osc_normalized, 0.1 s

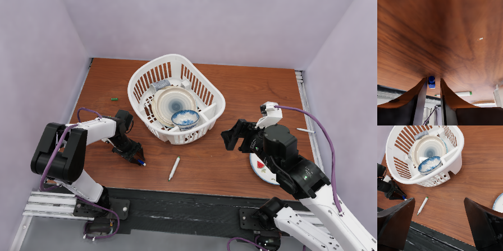R 217 -151 274, 82 40 -41, 23 -89 -40, 87. L 198 203 12, -9 -20 -98, 86 -51 2, 23. Camera -122 -12 906, 49 2 -87, 7 -100 1

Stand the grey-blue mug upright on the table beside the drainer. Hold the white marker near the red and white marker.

[0.000, 0.000, 0.000, 0.000, 0.000, 0.000, -1.00, 0.003, 0.000, 0.035, 0.000, 0.000, 0.000, 0.31]
